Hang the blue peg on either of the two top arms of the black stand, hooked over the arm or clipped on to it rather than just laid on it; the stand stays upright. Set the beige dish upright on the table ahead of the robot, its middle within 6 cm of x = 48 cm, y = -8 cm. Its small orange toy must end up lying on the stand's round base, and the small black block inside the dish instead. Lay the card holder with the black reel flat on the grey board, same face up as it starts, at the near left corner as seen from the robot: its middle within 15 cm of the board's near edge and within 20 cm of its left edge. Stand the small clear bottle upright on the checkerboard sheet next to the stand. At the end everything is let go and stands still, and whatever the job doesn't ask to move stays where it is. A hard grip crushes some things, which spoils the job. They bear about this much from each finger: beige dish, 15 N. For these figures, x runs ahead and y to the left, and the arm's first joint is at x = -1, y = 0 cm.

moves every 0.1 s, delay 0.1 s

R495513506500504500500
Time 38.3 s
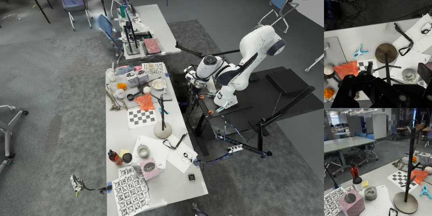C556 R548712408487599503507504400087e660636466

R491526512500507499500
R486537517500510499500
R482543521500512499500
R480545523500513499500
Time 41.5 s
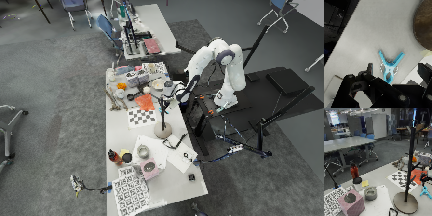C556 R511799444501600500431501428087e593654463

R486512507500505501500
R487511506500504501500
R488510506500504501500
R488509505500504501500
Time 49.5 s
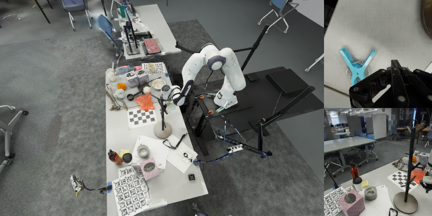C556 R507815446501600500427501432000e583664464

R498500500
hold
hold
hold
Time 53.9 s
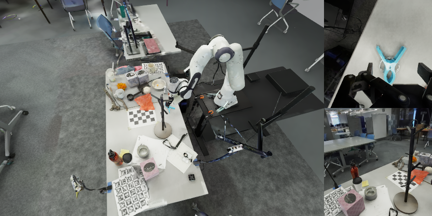C556 R522806460500600500424500435087e595652469

hold
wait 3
R501512500
R501525500
R500535499
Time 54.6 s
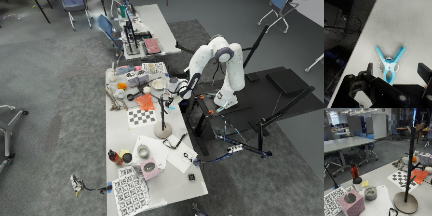C556 R522807460500600500424500435087e594653469

R499540500
R498539501
R497535503
R496526503
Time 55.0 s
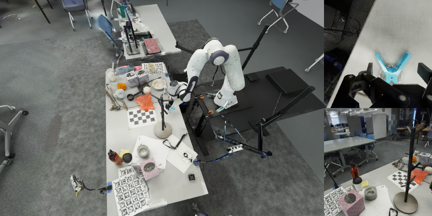C556 R523817459500600498423499436087e587659469

R496519503
R496513503
R497510503
R498507503
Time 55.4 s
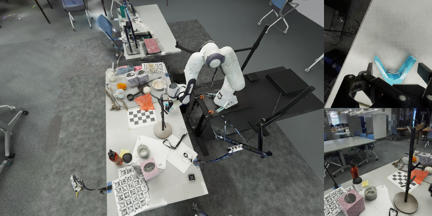C556 R522823459501600498423499436087e583663469

R498504504
R499502504
R499500504
R499500504502500501460
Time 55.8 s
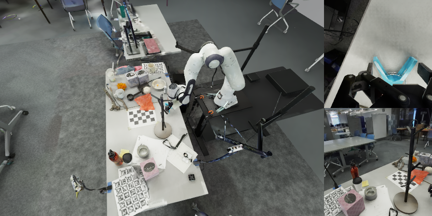C556 R522825459501600498423499436087e582665469

R499500504502500501460
R500500503502500500460
R501500501502501500460
R501500500501501500460
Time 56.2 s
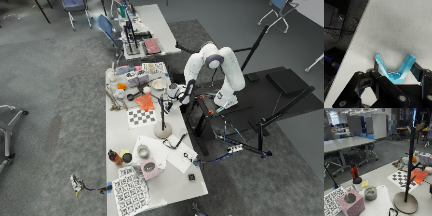C556 R521825460500600499424499435061e582665468

R502501499501501499460
R503501499500500499460
R503501500500500499463
R503501500500500499473
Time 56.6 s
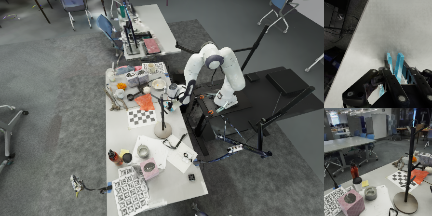C556 R521825460500600500423500436024e582665467

R503501500500500499480
R503501500500500499480
R503501500500500499480
R503501500
R503501500
R503501500
R503501500
R503491500
R503481500
R502471500
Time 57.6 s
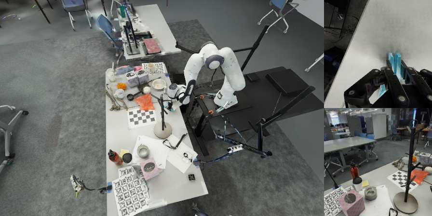C556 R521825460500600500423500436020e583664467

R500461500
R499464499
R500470499
R501478500
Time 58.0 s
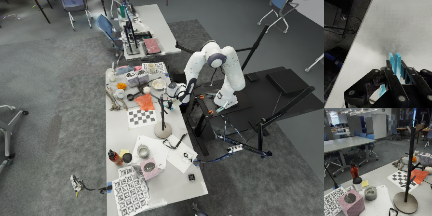C556 R521819460502600501424502435020e585661467

R502485500
R501488500
R500489500
R499491500
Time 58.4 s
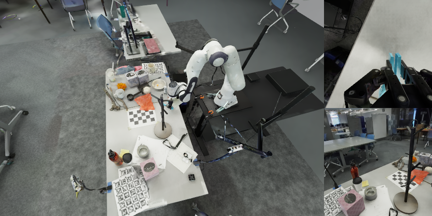C556 R522817460501600501424501435020e587659468

R499494500
R500498499
hold
R500502499
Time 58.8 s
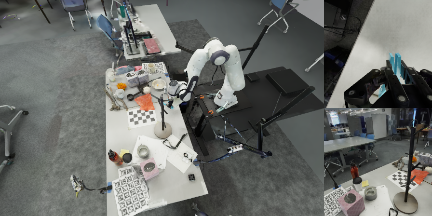C556 R522814460500600500423500436020e589657468

R499502500
R499502500
R499502500
R499502500
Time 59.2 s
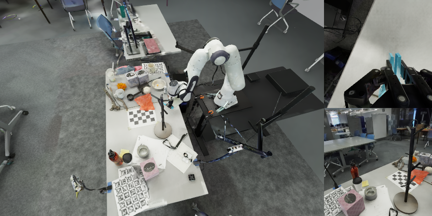C556 R522814460500600500423500436020e589657468

R499502500
R499502500
R499502500
R499502500
R499502500
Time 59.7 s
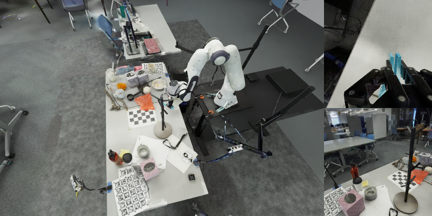C556 R522814460500600500423500436020e589657468

R499502500
R499502500
R498501500
R498500500
R497500500
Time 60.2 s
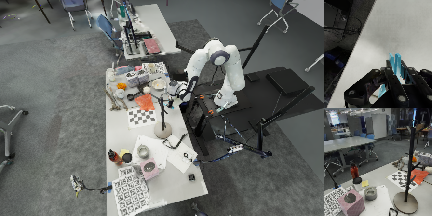C556 R522815460501600500423501436020e589657468

R497500500
R506483486503497504490
R515467471506494508490
R524450458508492511490
R534438451510491513490
R531448464507495510490
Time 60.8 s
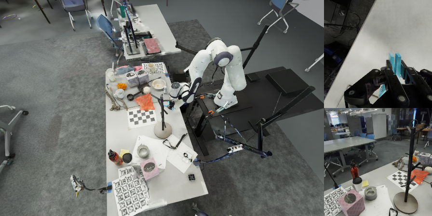C556 R523809452495600505428500430020e594654462

R534446467506495511490
R534445470506494511490
R536441467508493512490
R539436460508493513490
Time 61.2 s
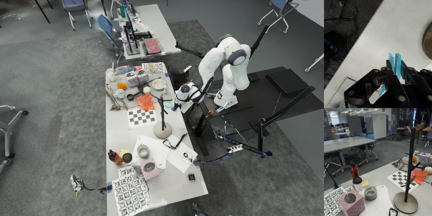C556 R529795439484598512435499424020e609645456

R537431458508492514490
R534429459508492514490
R529427462509492515490
R524427463509491516490
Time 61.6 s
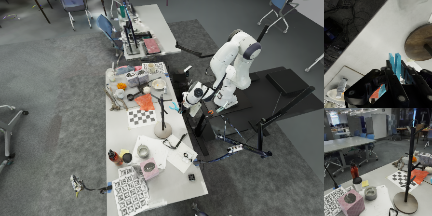C556 R537777425471594519444500417020e626638459

R518426465508491518490
R513427467507490520490
R506426469507490521490
R499424469507490521490
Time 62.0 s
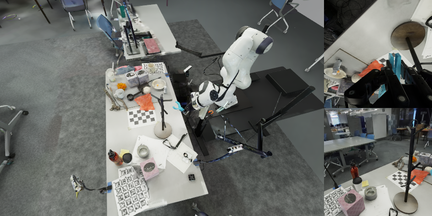C556 R541757412455587523454499411020e640635465

R493423470507490522490
R488422469507489522490
R485423469507489522490
R484423469507489522490
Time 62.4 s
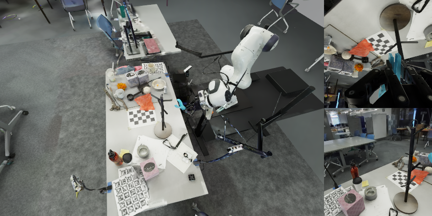C556 R540736402437575522465499406020e649635470

R483423468507489521490
R483423468507488521490
R488445477505491516490
R492466488504494510490
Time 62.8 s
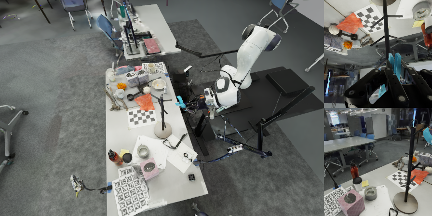C556 R535714393422560519476499403020e653635471

R496484496503497506490
R497492499502498504490
R498494499502498503490
R498494499501498503490
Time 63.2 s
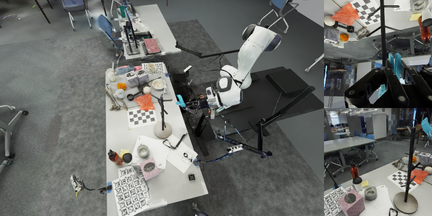C556 R534710391419556518478500402020e653635471

R499495499501499503490
R500496500
R500497500
hold
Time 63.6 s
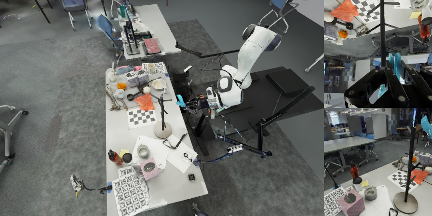C556 R534709390418554518480501402020e653635471

hold
hold
hold
hold
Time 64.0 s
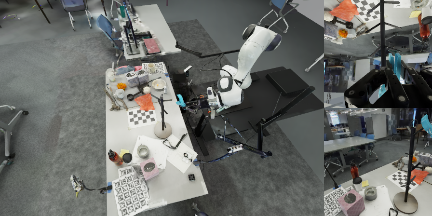C556 R534708390418554518480501402020e654635471

hold
hold
hold
hold
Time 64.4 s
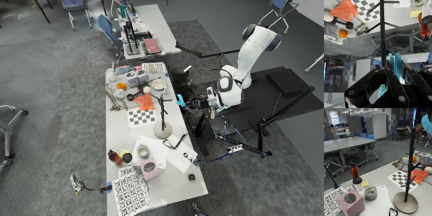C556 R534708391417554518479500402020e654635471

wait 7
R489509505500498499490
R479516510500497499490
R480516509500497499490
R476518508499497498490
R476517504498497498490
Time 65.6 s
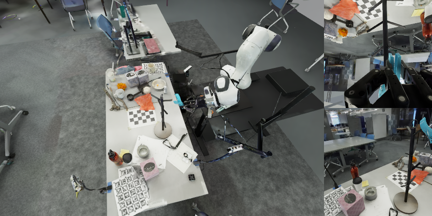C556 R530710394417553518480501402020e653635470

R476516502498498499490
R481513500
R483511498
R484508496498498499490
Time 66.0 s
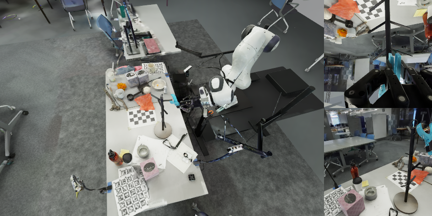C556 R524715397417553517480502402020e650635468

R483506496498498499490
R483505496
R483505496
R484505495
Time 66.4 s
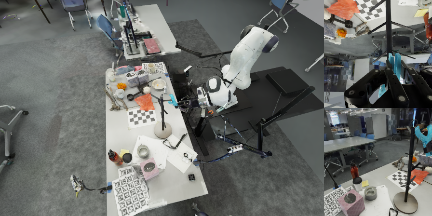C556 R522717398417553517481502402020e648635467

R484505495
R485504495
R487503494
R490502493
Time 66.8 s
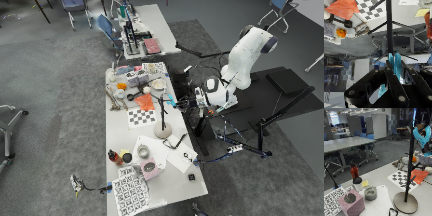C556 R519718399417553517481502402020e646635466

R492501493
R493500493
R493499493
R493499493
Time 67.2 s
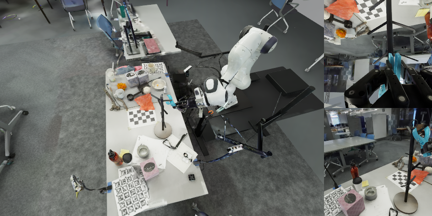C556 R518718398417553517481501402020e645635466

R494500495
R496501496
R498501497
hold
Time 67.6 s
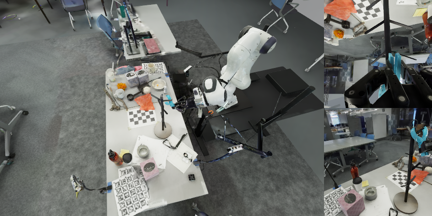C556 R517718397417554515482500402020e644635465

hold
hold
R502499500
R502499500
hold
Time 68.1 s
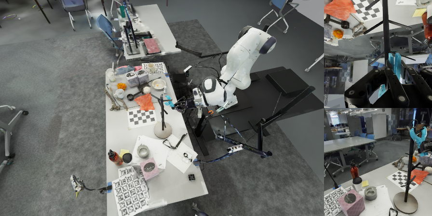C556 R516719397417554515482500402020e643635465

hold
R501499502
R501499502
R501499502
R501499502
R501499502
R501499501
R501499501
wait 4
R501501502
R501501502
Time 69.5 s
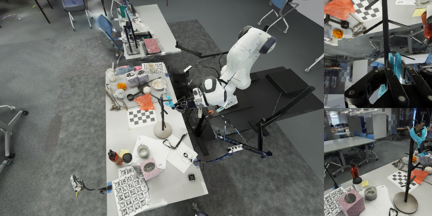C556 R516718396417554515482500402020e644635465

R501500502501500500540
R500499502501500500540
R499498502501500500540
R499497502500500500540
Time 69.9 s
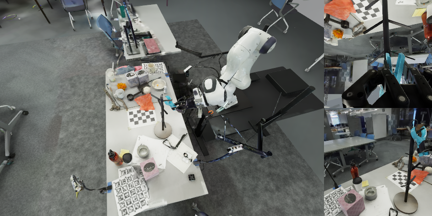C556 R516718397417554515482500402034e644635465

R498496502500500500531
R498496501500500500522
R498497501500500499531
R498499500500500499522
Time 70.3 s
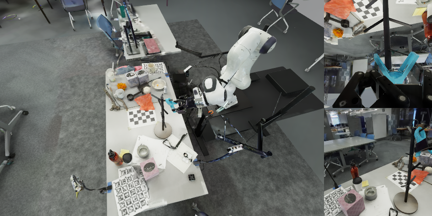C556 R516717397417553515482500402068e644635465

R499501500500500499515
R499501499500500499506
hold
hold
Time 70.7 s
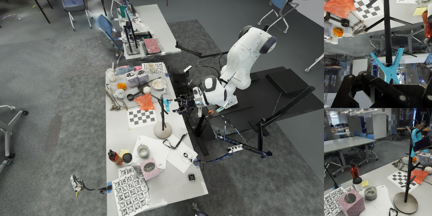C556 R516717397417553515483501402087e644635466

hold
hold
hold
hold
hold
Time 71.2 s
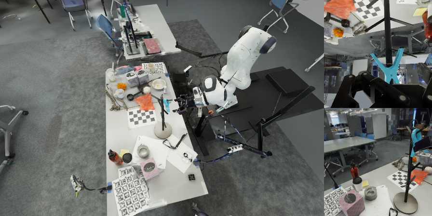C556 R516717397417554515483501402087e644635466

R512495495
R525489491
R532486490
R540490503499503499500
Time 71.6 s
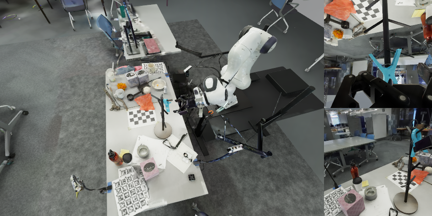C556 R518716395418555514483500401087e645635466

R545497518499506498500
R534509534499508496500
R521518544499509495500
R510524550498509495500
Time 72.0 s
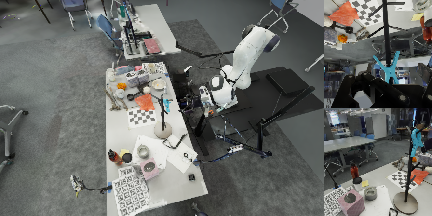C556 R527715397420558517478498402087e651635470

R504519539499507496500
R501521539498507496500
R500522537497507496500
R499526541496508495500
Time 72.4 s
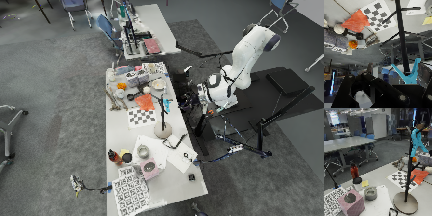C556 R528721408425562523470499405087e653635472

R500520532497506496500
R500521533496506496500
R500523534496506496500
R499527539495507495500
